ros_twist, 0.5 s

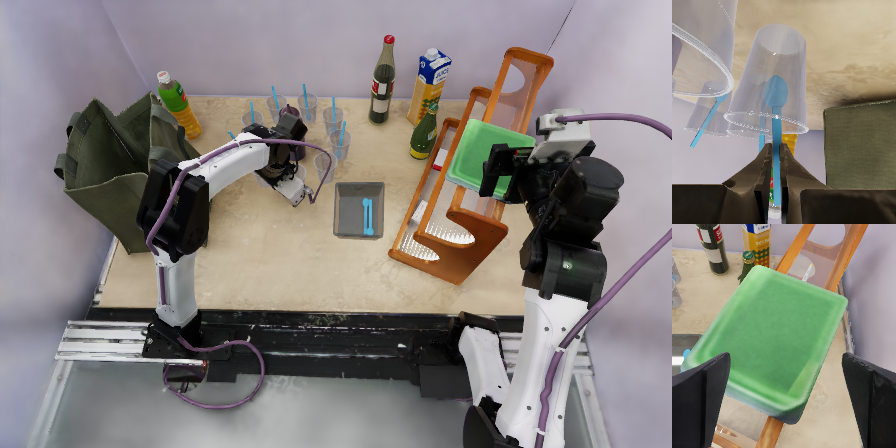R 254 -335 369, 97 -3 -24, 0 -100 9, 90. L 443 187 98, 38 29 -88, -79 60 -15, 6. Camera -144 -34 890, 46 1 -89, 2 -100 0

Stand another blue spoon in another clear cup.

right_twist: {linear: {x: 0.000, y: 0.000, z: 0.000}, angular: {x: 0.00, y: 0.00, z: 0.00}}
right_gripper: {position: 0.090}
left_twist: {linear: {x: -0.001, y: -0.001, z: -0.013}, angular: {x: 0.00, y: 0.00, z: 0.00}}
left_gripper: {position: 0.021}
